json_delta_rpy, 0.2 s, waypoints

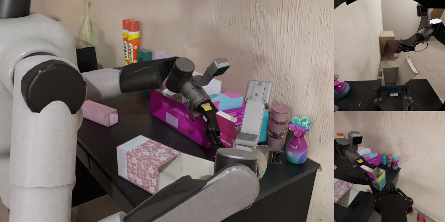R 403 -298 189, 82 46 -34, 49 -87 1, 0. L 446 -167 124, 1 -86 -50, -100 -2 0, 63. Camera -118 -704 559, 51 76 -41, 83 -56 0

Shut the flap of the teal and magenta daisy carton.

{"right": {"position": {"x": -2.9, "y": 0.9, "z": -0.3}, "rotation": {"roll": 0.3, "pitch": -0.2, "yaw": 0.9}}, "left": {"position": {"x": 0.8, "y": -4.5, "z": 0.1}, "rotation": {"roll": -0.1, "pitch": 0.0, "yaw": 0.0}, "grip": 0.75}}
